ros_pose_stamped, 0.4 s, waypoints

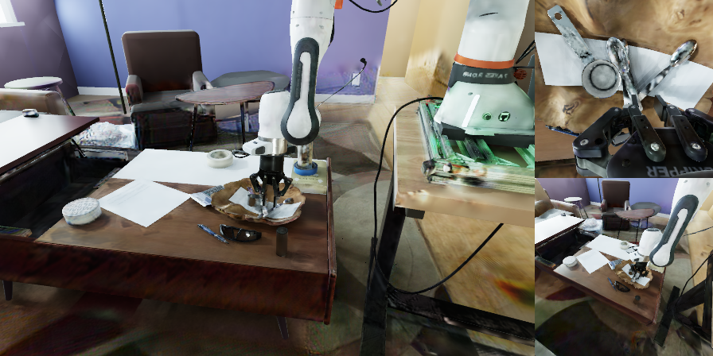R 482 90 61, -2 17 -98, -100 -5 1, 31. Camera 198 890 621, 30 -82 -48, -94 -34 0
pose: {position: {x: 0.4819, y: 0.0903, z: 0.0614}, orientation: {x: -0.722, y: 0.686, z: 0.068, w: 0.055}}
gripper: {position: 0.0307}

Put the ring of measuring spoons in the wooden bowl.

pose: {position: {x: 0.4820, y: 0.0821, z: 0.1592}, orientation: {x: -0.720, y: 0.688, z: 0.070, w: 0.056}}
gripper: {position: 0.0304}
